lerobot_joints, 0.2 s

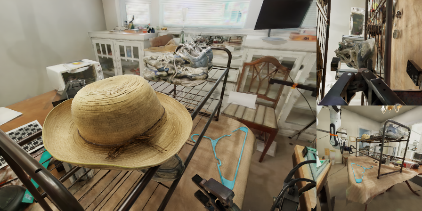R joints 43 27 18 -138 -96 93 66, 428 267 158, 90 -41 -18, -20 -2 -98, 54. Camera 390 515 550, 45 -73 -52, -86 -51 -2
{"j1.pos": 43.0, "j2.pos": 27.2, "j3.pos": 17.9, "j4.pos": -138.5, "j5.pos": -95.5, "j6.pos": 92.8, "j7.pos": 66.0, "grip.pos": 63}

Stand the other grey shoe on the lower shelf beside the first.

{"j1.pos": 40.5, "j2.pos": 14.9, "j3.pos": 19.2, "j4.pos": -145.8, "j5.pos": -92.2, "j6.pos": 99.9, "j7.pos": 57.6, "grip.pos": 71}
